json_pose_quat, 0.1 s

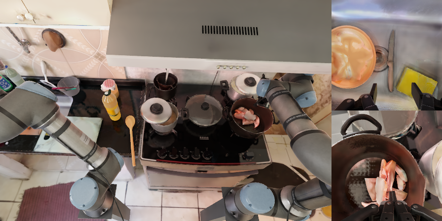R 483 -477 204, 6 28 -96, 98 -20 0, 0. L 471 881 36, 17 2 -98, 9 -100 -1, 62. Camera -138 37 1062, 55 -1 -83, 2 -100 2
{"right": {"position": [0.483, -0.477, 0.204], "rotation": [0.091, -0.767, -0.626, -0.112], "gripper": 0.000}, "left": {"position": [0.471, 0.881, 0.036], "rotation": [0.007, -0.995, -0.042, -0.087], "gripper": 0.062}}

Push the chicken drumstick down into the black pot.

{"right": {"position": [0.495, -0.469, 0.183], "rotation": [0.089, -0.762, -0.632, -0.104]}, "left": {"gripper": 0.061}}
